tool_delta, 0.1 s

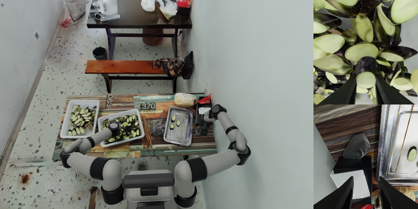R 325 1126 506, 1 100 9, -98 0 20, 35. L -289 1229 482, -18 98 1, -2 1 -100, 24. Camera 1310, 1 86 51, 100 -1 0

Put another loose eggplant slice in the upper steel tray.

R500500500500500500501 L498500491500499499493
